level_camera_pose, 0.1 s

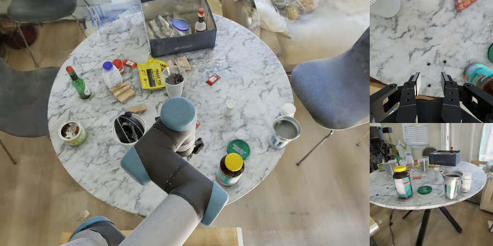R -15 765 275, 0 100 1, 95 -1 33, 34. Camera 943, 0 89 46, 100 0 0
R496691319500600501595499533034

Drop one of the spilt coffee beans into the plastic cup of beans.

R503705318499600501580500560034
